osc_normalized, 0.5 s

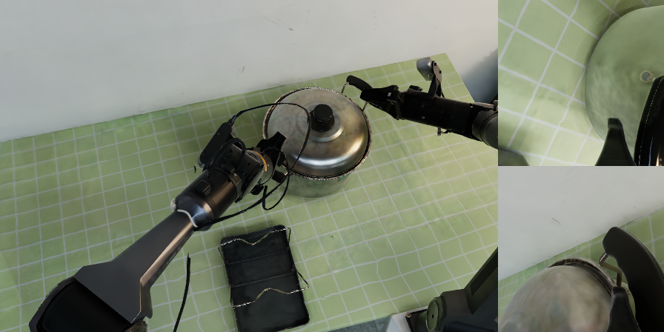R 459 -327 138, 71 59 -39, 10 -63 -77, 41. L 348 -62 152, 39 -35 -85, 46 -73 51, 42. Camera 22 52 831, 44 -11 -89, -24 -97 0

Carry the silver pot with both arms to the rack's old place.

[-0.054, -0.066, 0.030, -0.002, 0.005, 0.008, 0.17, -0.027, 0.051, 0.074, 0.004, -0.001, -0.011, 0.15]
